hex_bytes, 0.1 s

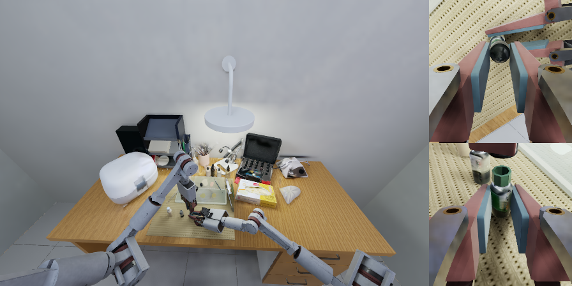R -116 708 394, -78 47 42, 47 -1 88, 15. L -122 650 395, 1 100 0, 74 -1 -68, 16. Base. Camera 734, -1 57 82, 100 1 0

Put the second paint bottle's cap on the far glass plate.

800800800800800800E25807804800800800800DD4800800800
